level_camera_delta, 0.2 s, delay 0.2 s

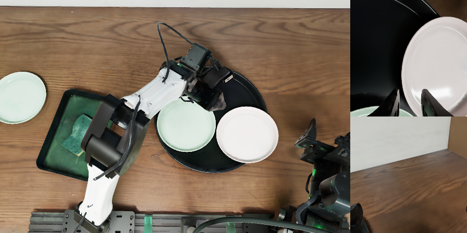R 373 675 195, 36 16 92, 93 5 -37, 96. L 129 819 321, 67 73 -12, 47 -55 -69, 21. Camera 899, -1 95 32, 100 1 0

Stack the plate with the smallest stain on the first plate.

R500500500500500500500 L506518497499500501515
